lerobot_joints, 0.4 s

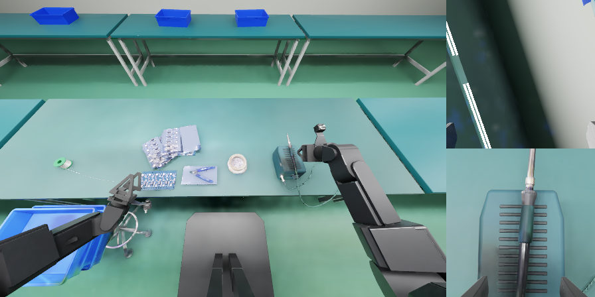R joints 3 30 3 -103 -29 -6 67, 492 -336 201, 50 2 -87, 5 -100 0, 49. L joints -2 -51 -54 56 -105 72 -62, 383 369 199, 89 -35 28, 39 31 -87, 89. Torso joints 0. Base. Camera 220 26 702, 50 -1 -87, 0 -100 1
{"right_j1.pos": 3.2, "right_j2.pos": 29.8, "right_j3.pos": 2.5, "right_j4.pos": -102.7, "right_j5.pos": -28.8, "right_j6.pos": -5.8, "right_j7.pos": 66.9, "right_grip.pos": 49, "left_j1.pos": -2.5, "left_j2.pos": -50.8, "left_j3.pos": -54.4, "left_j4.pos": 56.0, "left_j5.pos": -105.4, "left_j6.pos": 72.3, "left_j7.pos": -62.0, "left_grip.pos": 89, "t1.pos": 0.0, "forward.pos": 0.0, "left.pos": 0.0, "turn_left.pos": 0.0}

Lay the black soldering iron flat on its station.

{"done": true}
